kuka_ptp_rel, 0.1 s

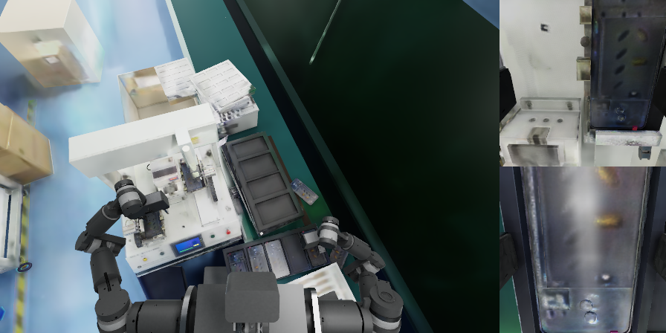R joints 136 -72 37 111 59 -122 56, 268 -308 75, -11 -3 -99, -27 96 0, 86. L joints -141 -55 130 -114 -70 121 101, 369 404 224, -2 -3 -100, -34 94 -2, 86. Camera 60 12 1284, 46 -1 -89, 0 -100 1

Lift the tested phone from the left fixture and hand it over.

R: PTP_REL {A1 0.97, A2 -0.46, A3 0.75, A4 0.40, A5 1.31, A6 -1.46, A7 0.90}
